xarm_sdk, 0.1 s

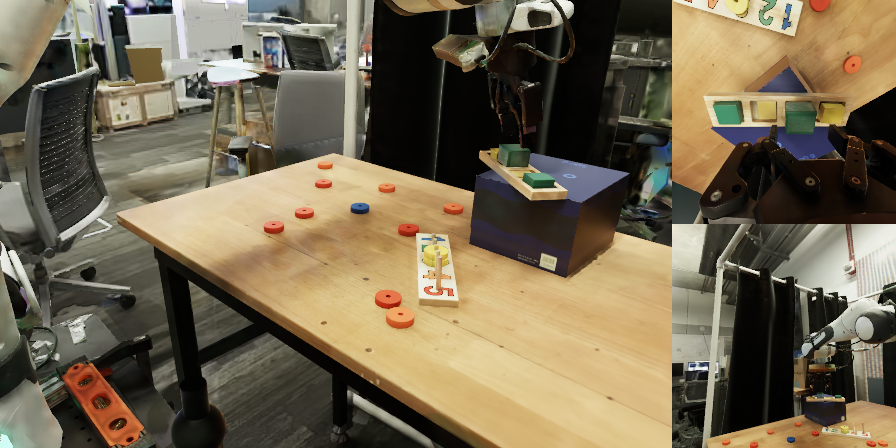R 778 -102 177, 18 -12 -98, 54 84 0, 66. Camera 12 -583 397, 58 71 -40, 78 -63 0
arm.set_servo_cartesian([778.2, -101.9, 177.2, 179.9, 12.6, 147.4])
arm.set_gripper_position(674)

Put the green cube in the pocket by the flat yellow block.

arm.set_servo_cartesian([763.3, -101.0, 227.5, 180.4, 11.5, 147.6])
arm.set_gripper_position(846)
